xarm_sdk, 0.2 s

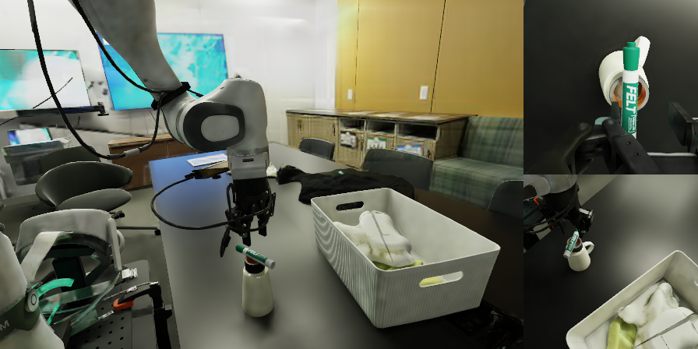R 446 78 186, 1 1 -100, 90 43 1, 49. Camera 278 -429 508, 34 89 -30, 93 -37 -6
arm.set_servo_cartesian([446.2, 77.7, 186.3, 179.3, -0.3, 115.2])
arm.set_gripper_position(476)

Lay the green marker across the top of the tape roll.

arm.set_servo_cartesian([437.5, 74.2, 250.3, 180.2, 0.0, 115.3])
arm.set_gripper_position(483)
